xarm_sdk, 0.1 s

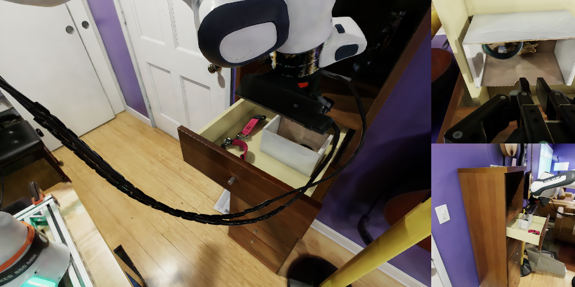R 626 -324 17, 39 -2 -92, 1 100 -2, 16. Camera 225 -475 318, 49 53 -70, 71 -70 -3
arm.set_servo_cartesian([625.8, -324.2, 17.2, -179.0, 23.2, 179.7])
arm.set_gripper_position(153)

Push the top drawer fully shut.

arm.set_servo_cartesian([612.6, -323.7, 33.8, -180.0, 21.9, 178.7])
